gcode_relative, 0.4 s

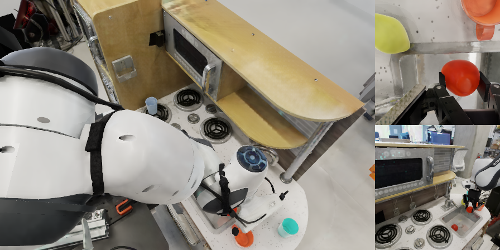R 580 -245 96, 0 -1 -100, -100 -4 0, 44. Camera 329 -398 912, 30 51 -81, 86 -51 0

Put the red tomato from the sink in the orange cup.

G91 G1 X-0.2 Y0.4 Z0.1 A0.0 B0.0 C0.0 S3.4
